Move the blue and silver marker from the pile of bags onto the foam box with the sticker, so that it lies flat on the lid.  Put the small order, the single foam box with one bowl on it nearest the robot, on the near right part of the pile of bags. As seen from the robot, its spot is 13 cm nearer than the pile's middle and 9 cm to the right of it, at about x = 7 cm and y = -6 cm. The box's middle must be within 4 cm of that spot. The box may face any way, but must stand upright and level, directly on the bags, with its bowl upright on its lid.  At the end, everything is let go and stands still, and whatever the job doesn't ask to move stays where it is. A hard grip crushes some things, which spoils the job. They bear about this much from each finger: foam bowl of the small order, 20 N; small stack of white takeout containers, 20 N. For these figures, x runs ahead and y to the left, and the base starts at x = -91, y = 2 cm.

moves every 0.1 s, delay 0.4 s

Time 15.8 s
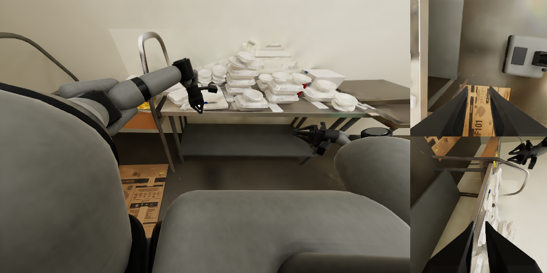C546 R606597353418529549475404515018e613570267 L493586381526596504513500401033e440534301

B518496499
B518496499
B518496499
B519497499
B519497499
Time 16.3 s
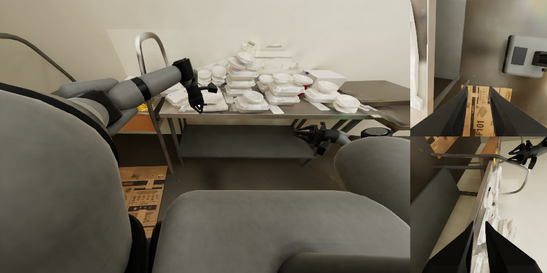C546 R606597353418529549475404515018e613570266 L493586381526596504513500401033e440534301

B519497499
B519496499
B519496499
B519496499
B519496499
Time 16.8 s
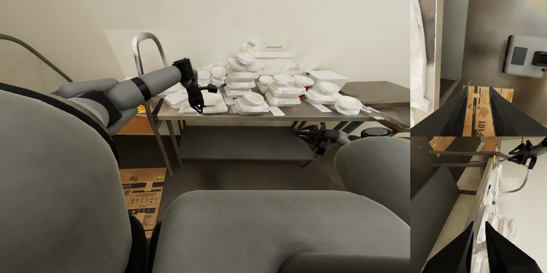C546 R606597353418529549475404515018e613570266 L493586381526596504513500401033e440534301

B519496499
B519496499
B519496499
B519496499
B519496499
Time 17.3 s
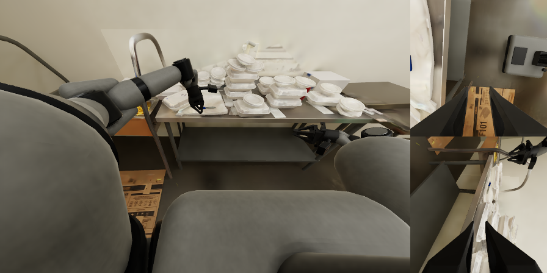C546 R606597353418529549475404515018e613570267 L493586381526596504513500401033e440534301

B518496499
B518496499
B518496499
B519496499
B519497499
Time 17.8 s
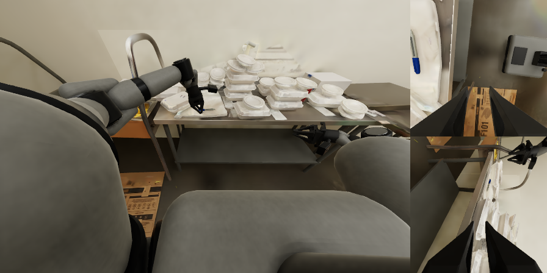C546 R606597353418529549475404515018e613570266 L493586381526596504513500401033e440534301

B519497499
B519497499
B519496499
B519496499
B519496499
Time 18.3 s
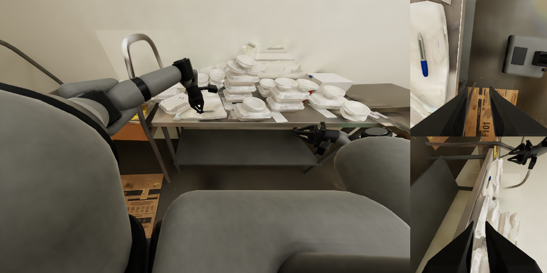C546 R606597353418529549475404515018e613570267 L493586381526596504513500401033e440534301

B519496499
B519496499
B519496499
B518496499
B518496499
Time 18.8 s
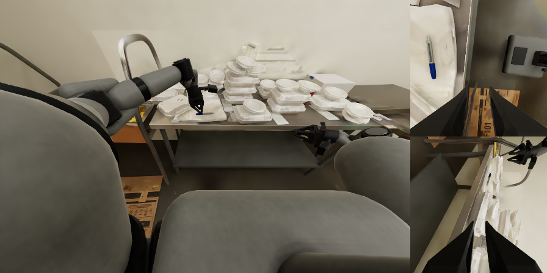C546 R606597353418529549475404515018e613570266 L493586381526596504513500401033e440534301

B518496499
B519496499
B519496499
B519496499
B519497499
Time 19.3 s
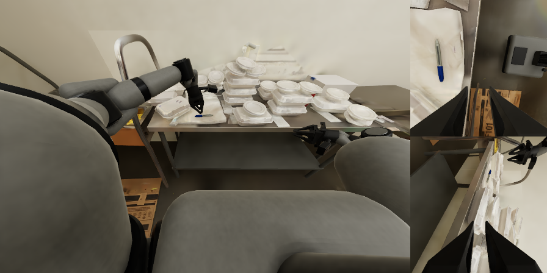C546 R606597353418529549475404515018e613570267 L493586381526596504513500401033e440534301

B519497499
B519497499
B519496499
B519496499
B519496499
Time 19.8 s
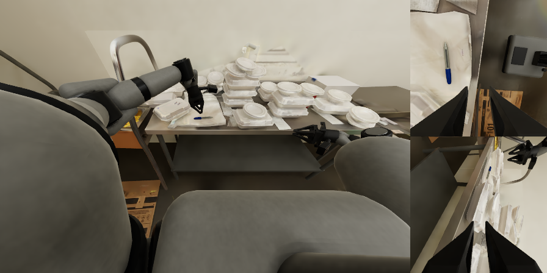C546 R606597353418529549475404515018e613570267 L493586381526596504513500401033e440534301

B519496499
B519496499
B518496499
B518496499
B518496499
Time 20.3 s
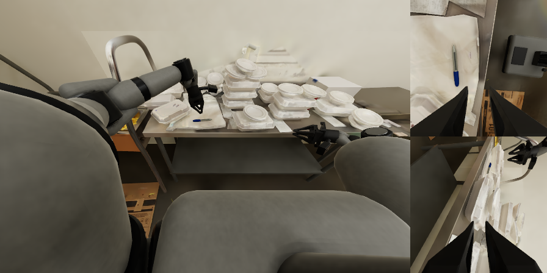C546 R606597353418529549475404515018e613570266 L493586381526596504513500401033e440534301

B519496499
B519496499
B519496499
B519496499
B519497499
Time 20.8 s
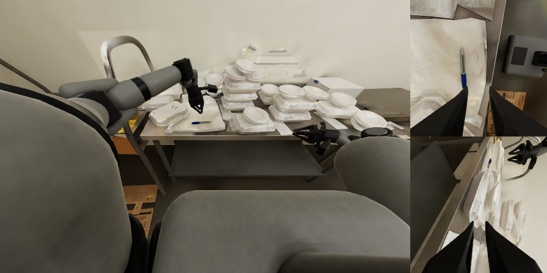C546 R606597353418529549475404515018e613570267 L493586381526596504513500401033e440534301

B519497499
B519497499
B519496500
B514497500
B509497500
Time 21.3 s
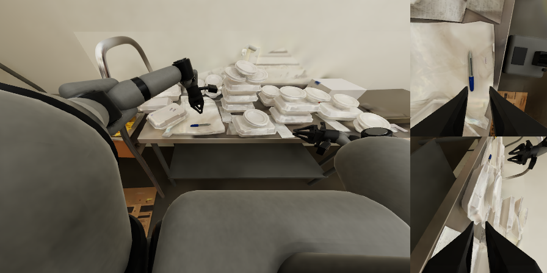C546 R606597353418529549475404515018e613570266 L493586381526596504513500401033e440534301

hold
hold
hold
hold
R496510502501500502500 L498516500500499500500
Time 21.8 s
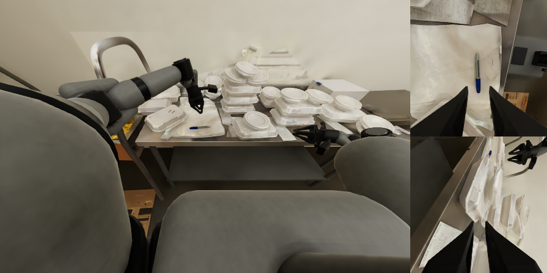C546 R606597353418529549475404515018e613571267 L493586381526596504513500401033e440535301

R493517504502500503500 L498529500
R492522504502500503500 L498535500500499500500
R494517502 L499526499
R496512502501500502500 L499519499500499501500
R498511502502500502500 L499515502
R498513502 L499517502
R497512502 L499517501
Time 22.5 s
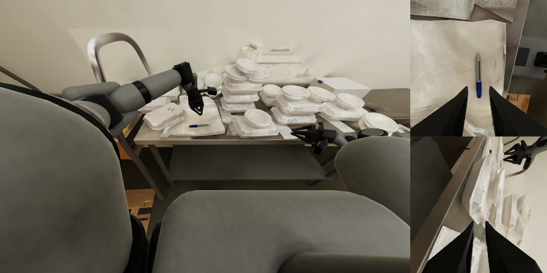C546 R604598355417525550479403513018e612573267 L492592381526596503514499401033e440536301

R497508502501500501500 L499514500
R498507501 L499512500
R498507501501500501500 L499512500500499500500
R497506502 L499511500
R497506502501499501500 L500511500
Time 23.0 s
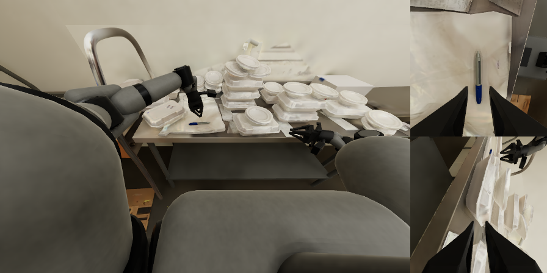C546 R603597355417523551480403512018e611574268 L492593382526597504515501401033e439537301

R498506501 L500508500
R499505500 L500507500
R501503500 L500503500
R501501500
hold
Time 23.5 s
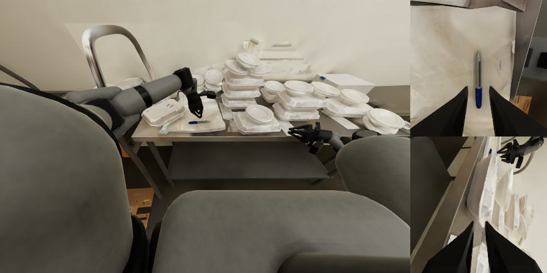C546 R602596356416521551482402511018e610573268 L492594382526596505515501401033e439537301

hold
R494501503 L499508500
R488502507 L499514500499499500500
R490503505 L499513499
R493503505 L500513499
R492502506 L500512500
R491503505 L500513500
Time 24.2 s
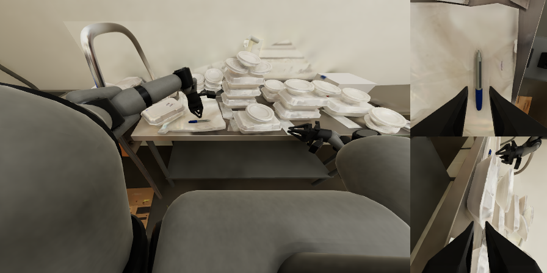C546 R599596357416521550482402510018e610574268 L491595382526597504516500401033e439538301

R494502504 L500511500
R495502504 L501510500
R494503504 L501510500
R493502505 L501511500
R493502505 L500512500
